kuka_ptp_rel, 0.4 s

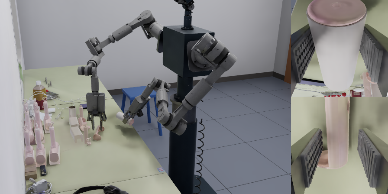R joints -31 82 33 -72 59 87 -3, 469 -119 38, 0 -1 -100, 93 -37 0, 35. L joints 45 111 -15 -95 -11 78 127, 293 -118 59, 31 -49 -81, 83 55 -2, 41. Torso joints 102. Base. Camera 772 1597 846, -30 -89 -34, -95 32 0

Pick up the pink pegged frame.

R: PTP_REL {A1 -0.36, A2 0.28, A3 -0.12, A4 0.67, A5 -0.34, A6 -0.57, A7 -0.41}
R: GRIP(35.7)
L: PTP_REL {A1 -7.56, A2 2.97, A3 1.73, A4 5.64, A5 -8.40, A6 1.33, A7 -5.85}
L: GRIP(30.1)
